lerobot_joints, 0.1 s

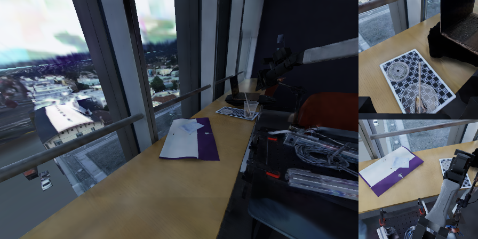R joints -41 107 99 -25 0 0, 398 -346 229, 63 -54 -55, -65 -76 0, 45. Camera 350 599 412, 56 -72 -41, -81 -59 -7
{"j1.pos": -41.0, "j2.pos": 107.4, "j3.pos": 98.8, "j4.pos": -25.0, "j5.pos": -0.2, "j6.pos": 0.0, "grip.pos": 60}

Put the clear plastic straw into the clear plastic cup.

{"j1.pos": -41.1, "j2.pos": 107.9, "j3.pos": 98.9, "j4.pos": -25.5, "j5.pos": -0.4, "j6.pos": 0.0, "grip.pos": 60}
